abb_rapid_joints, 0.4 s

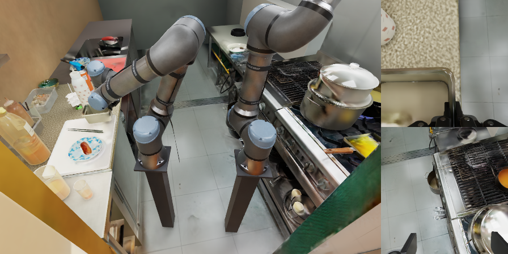R joints 24 -88 27 -41 -64 -64, 377 -469 729, 48 0 -88, 2 -100 0, 88. L joints -10 -68 -145 -43 76 64, 250 538 127, 27 18 -94, 25 -96 -11, 8. Camera -593 0 800, 72 7 -69, 7 -100 -2
T_ROB_R: MoveAbsJ [24.2,-88.0,26.8,-41.3,-64.2,-64.1], vmax, fine, tool0;
T_ROB_R: g_MoveTo 87.5;
T_ROB_L: MoveAbsJ [-9.9,-67.9,-145.2,-43.2,76.4,64.4], vmax, fine, tool0;
T_ROB_L: g_MoveTo 8.5;

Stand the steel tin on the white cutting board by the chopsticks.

T_ROB_L: MoveAbsJ [-9.2,-67.8,-145.5,-43.2,76.2,64.9], vmax, fine, tool0;
T_ROB_L: g_MoveTo 0.4;
